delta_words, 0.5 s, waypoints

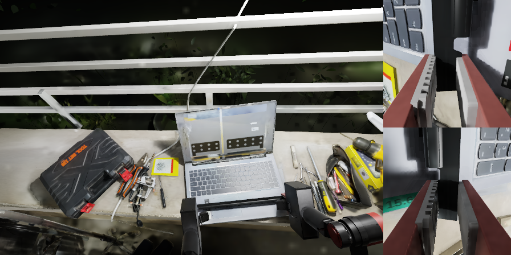R 242 796 179, -4 88 47, -7 -47 88, 12. L -85 800 152, -6 80 60, 7 60 -80, 12. Camera 844, -9 85 52, 99 11 0

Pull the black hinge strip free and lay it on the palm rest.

R right 1 down 4 near 2 tipaway 0 close 12 L down 5 near 2 tipaway 1 close 12
